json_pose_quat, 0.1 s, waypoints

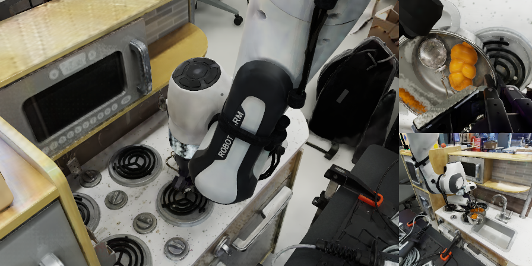R 598 26 147, 16 -13 -98, -21 96 -16, 7. Camera 241 400 804, 47 -53 -70, -75 -67 0
{"arm": {"position": [0.598, 0.026, 0.147], "rotation": [0.073, -0.112, 0.988, -0.073], "gripper": 0.007}}

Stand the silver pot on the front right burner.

{"arm": {"position": [0.601, 0.070, 0.155], "rotation": [0.083, -0.093, 0.989, -0.080], "gripper": 0.000}}
